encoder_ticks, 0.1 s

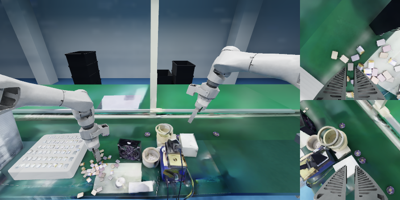R joints 26 -48 -95 -84 43 -65 54, 470 -220 218, 15 22 -96, 82 -57 0, 23. L joints -26 50 125 -85 -69 57 -25, 357 337 19, -1 1 -100, -73 -68 0, 20. Base. Camera -123 27 652, 89 0 -46, 0 -100 0
2342,1499,972,1093,2535,1303,2659,23,1756,2613,3467,1083,1267,2702,1768,20,0,0,2048

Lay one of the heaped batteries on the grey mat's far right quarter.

2342,1499,972,1093,2535,1303,2659,23,1761,2611,3467,1090,1267,2697,1769,20,0,0,2048
